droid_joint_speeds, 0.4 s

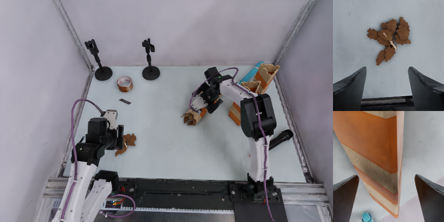R joints 20 124 95 -44 -11 -116, 473 -134 50, 23 27 -93, 63 69 36, 85. L joints -5 35 39 -53 -2 -1, 179 294 145, 66 -4 -75, -6 -100 0, 61. Camera -184 21 963, 53 6 -85, 4 -100 -4

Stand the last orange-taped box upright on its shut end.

[0.00, 0.01, -0.03, 0.04, 0.01, 0.00, 0.00, 0.00, 0.00, 0.00, 0.00, 0.00, 0.00, 0.29]
